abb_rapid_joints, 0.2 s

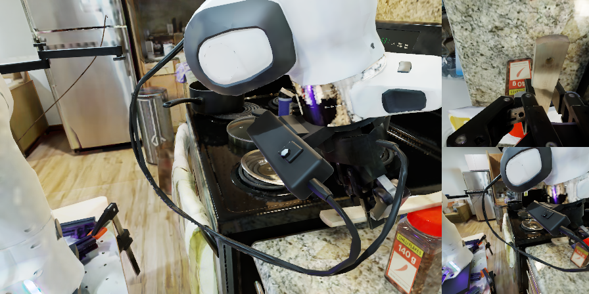R joints 2 -3 -35 -145 15 161 -30, 454 -289 154, 33 -9 -94, 26 97 0, 24. Camera 153 -482 416, 38 81 -44, 89 -45 -7
MoveAbsJ [2.1,-3.4,-35.3,-144.7,15.1,160.9,-30.3], vmax, fine, tool0;
g_MoveTo 24.4;

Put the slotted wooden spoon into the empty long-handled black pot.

MoveAbsJ [1.1,-6.5,-34.9,-144.2,9.8,158.0,-26.4], vmax, fine, tool0;
g_MoveTo 0.0;
